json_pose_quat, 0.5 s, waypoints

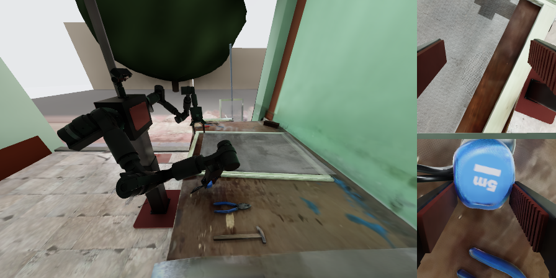R 533 -395 81, -16 28 -95, 86 50 0, 51. L 460 8 226, 14 -43 -89, -93 -37 2, 76. Camera 521 -876 674, 1 87 -50, 100 -2 0
{"right": {"position": [0.533, -0.395, 0.081], "rotation": [0.139, -0.492, -0.856, -0.081], "gripper": 0.051}, "left": {"position": [0.460, 0.008, 0.226], "rotation": [0.140, 0.806, -0.546, 0.183], "gripper": 0.076}}

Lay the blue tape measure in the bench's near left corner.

{"right": {"position": [0.530, -0.218, 0.105], "rotation": [0.144, -0.493, -0.855, -0.077], "gripper": 0.037}, "left": {"position": [0.460, 0.007, 0.226], "rotation": [0.139, 0.806, -0.545, 0.184], "gripper": 0.078}}
